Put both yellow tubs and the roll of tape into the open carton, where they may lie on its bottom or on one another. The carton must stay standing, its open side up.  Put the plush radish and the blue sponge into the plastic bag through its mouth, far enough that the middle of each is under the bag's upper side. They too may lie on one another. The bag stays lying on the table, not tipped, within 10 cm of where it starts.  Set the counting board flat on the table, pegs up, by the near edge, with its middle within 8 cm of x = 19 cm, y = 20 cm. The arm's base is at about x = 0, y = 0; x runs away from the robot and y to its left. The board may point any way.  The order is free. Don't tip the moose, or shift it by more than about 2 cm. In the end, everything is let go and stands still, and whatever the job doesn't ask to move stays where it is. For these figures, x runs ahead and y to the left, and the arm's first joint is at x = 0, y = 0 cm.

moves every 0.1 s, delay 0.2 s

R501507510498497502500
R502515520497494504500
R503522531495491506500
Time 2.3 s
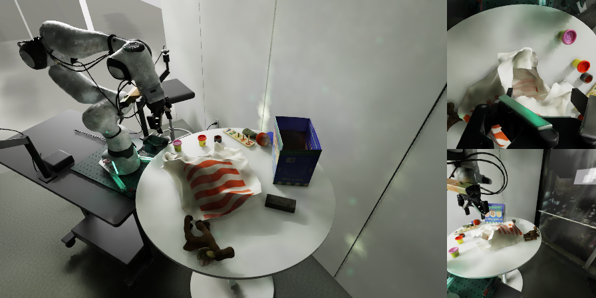C538 R439646473514598515528481594087e320576514

R505527538495490508500
R507528540495490508500
R508529540495490508493
R508530539495490508493
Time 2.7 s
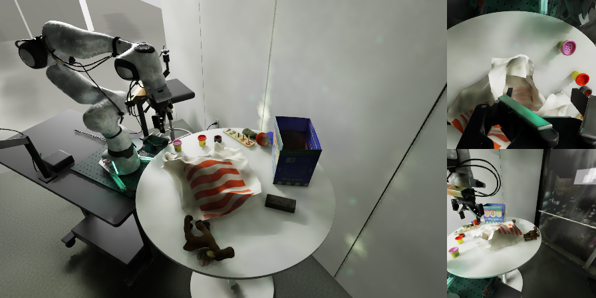C538 R439652483505599511519488598087e321575512

R508530539496490508495
R509530539496490508500
R509530540497490508500
R509530540497490508500
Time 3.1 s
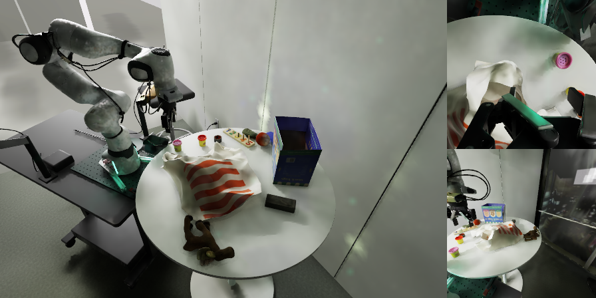C538 R440662496494600505506495600080e327570508

R508531540497490509495
R509531540497490509495
R509528538498491509495
R510520530499494507500
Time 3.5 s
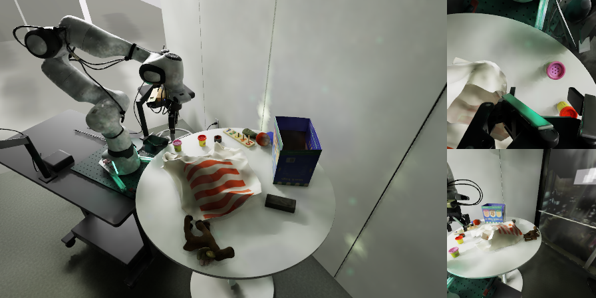C538 R440670506487599500496499600075e334565506

R509518526500495506500
R509516522500496505500
R508515521500496505500
R507513519500497504500
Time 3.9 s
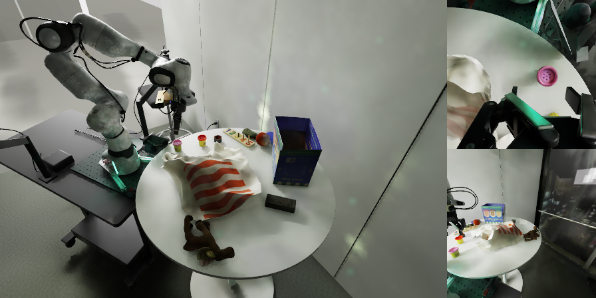C538 R440677513480598497488501599075e345561505

R507511517500497503500
R507507513
R506506512500499502500
R506506510
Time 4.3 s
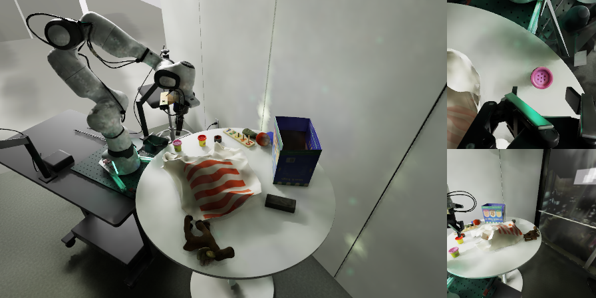C538 R440681516476597496484500599075e351558505

R506506510500499502500
R506507510
R506506510500499501500
R506504508
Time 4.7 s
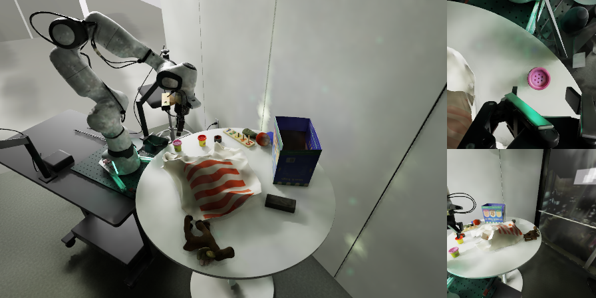C538 R440683518474596496482500598075e355557504

R506502507
R506500505
R506500504
R505499504
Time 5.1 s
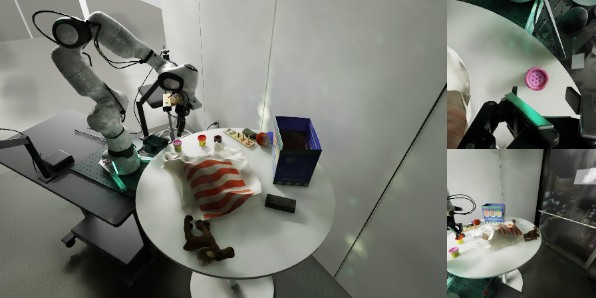C538 R440684519473596496481499598075e357557504

R505499504
R504499503
R503500502
R502500501
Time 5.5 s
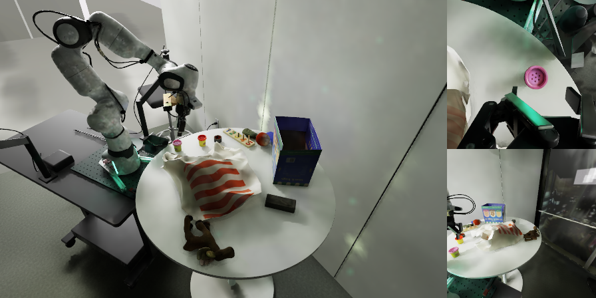C538 R441684520474596495481500598075e357557504

hold
hold
hold
hold
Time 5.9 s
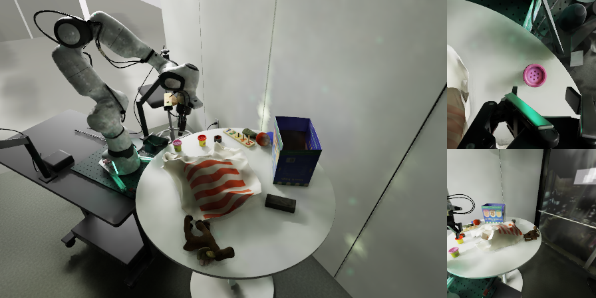C538 R442684520474596496482500598075e358557504

hold
R497509498
R494518497
R491528496
R488533495
R489527495
R490524496
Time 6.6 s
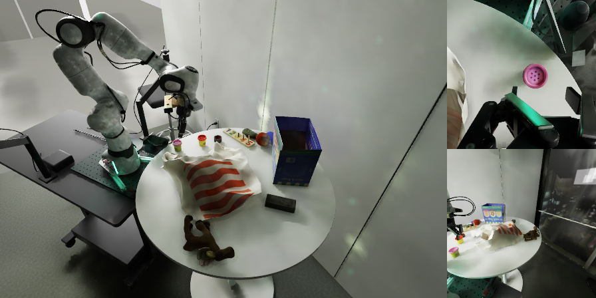C538 R441690520474597496481500598075e361556504

R491520496
R492518496
R493513496
R494512496
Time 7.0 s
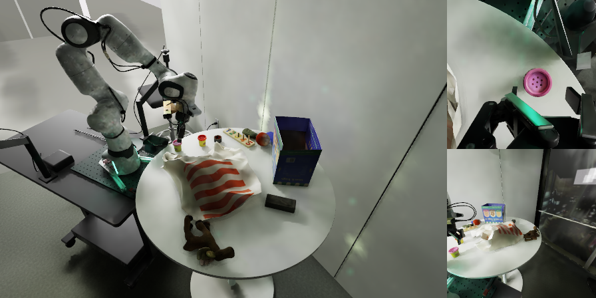C538 R439696520474596496481499598075e365556504

R494511496
R494512496
R494511496
R494511496
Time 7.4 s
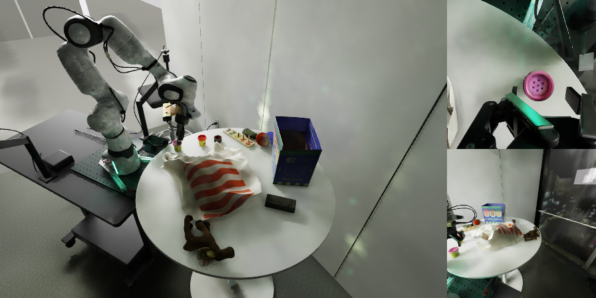C538 R438698520474596496481499598075e367556504

R494510496
R495508496
R496506495
R496504495
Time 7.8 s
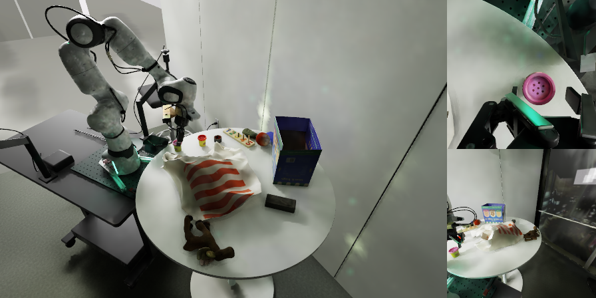C538 R438700520474596496481499598075e368556504

R497503495
R497502495
R497502495
R497502495499500500460
R498501495499500500460
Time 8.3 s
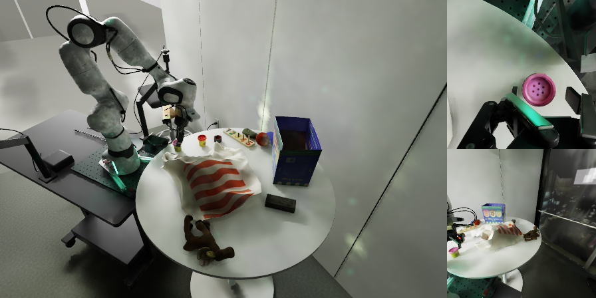C538 R437701520474596496482499598075e369556504

R499500496499500500460
R500499498500500500460
R500499499500500500460
R500499499500500500460
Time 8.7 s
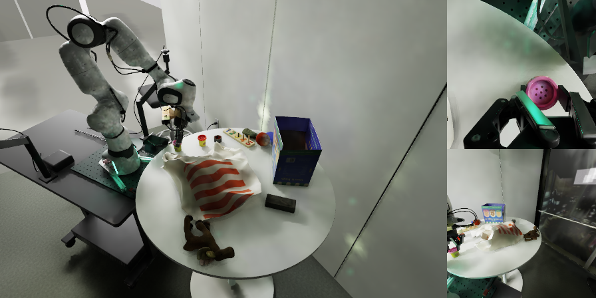C538 R437701519474596495482500598050e369556504

R500499500500499500460
R500499500500499500460
hold
hold
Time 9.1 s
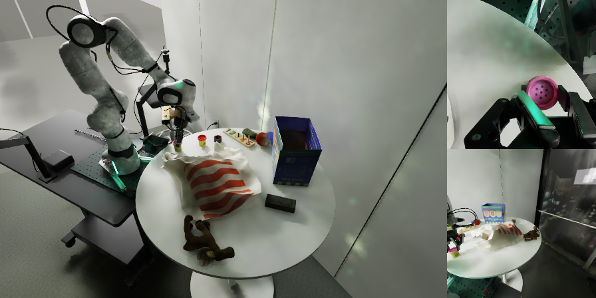C538 R437701519474596495481500598050e368556504

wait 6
R500487500
R500474500501498500490
R503462498502490498490
R507453498504483496490
R516450498506478495490
R521450497506476494490
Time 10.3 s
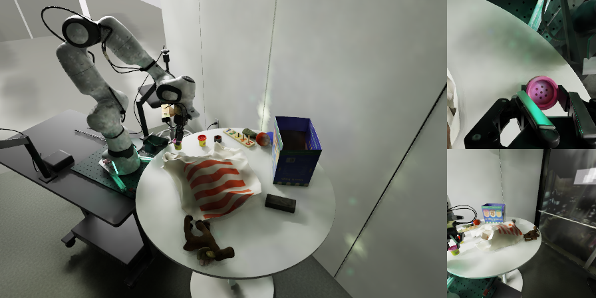C538 R438695517477597494473500596050e361557504

R530453495506475495490
R536456493505474495490
R544459491505473496490
R549461491504473497490
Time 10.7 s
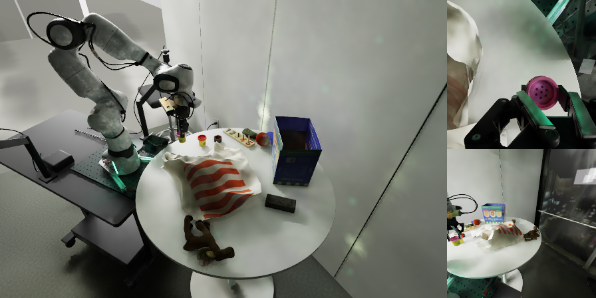C538 R447681515487599493450499587050e352558503

R549467491504476498490
R548472492503478499490
R545478493503481500490
R546481493502482501490
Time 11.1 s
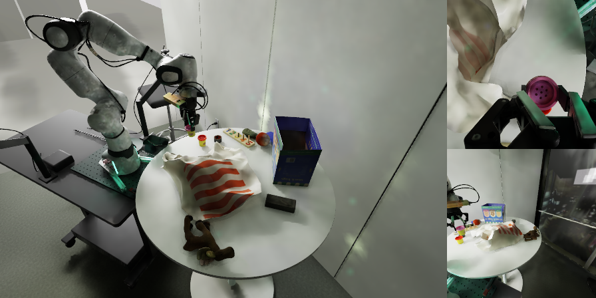C538 R461670511496600493429502571050e353558502

R547483492502482500490
R550483491501482500490
R538489494501487501490
R540490494501488500490
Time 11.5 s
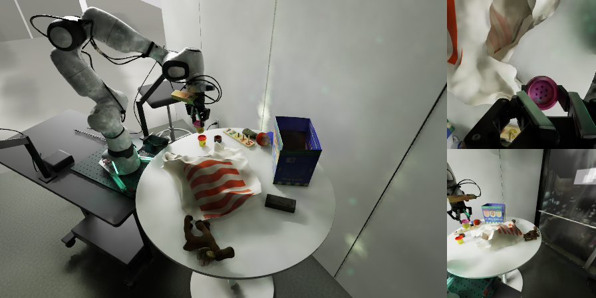C538 R472663508500600493417504556050e358556500

R543490493501486500490
R549487491501484499490
R541491493501488499490
R544492492501488499490
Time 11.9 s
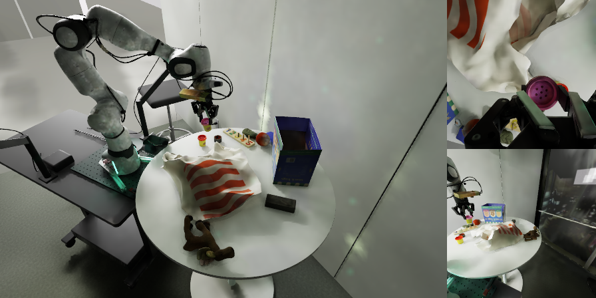C538 R482659506503600493410506544050e365556499

R547492492500486498490
R553490490500484497490
R544493493500488498490
R545494492500488498490
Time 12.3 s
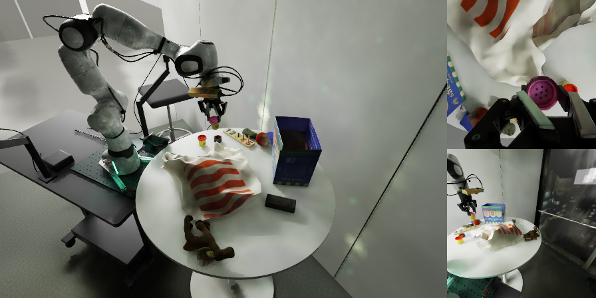C538 R492655503507600493405509531050e371555498

R548493492500486498490
R554491490500484497490
R545495492500488498490
R547495491499487498490
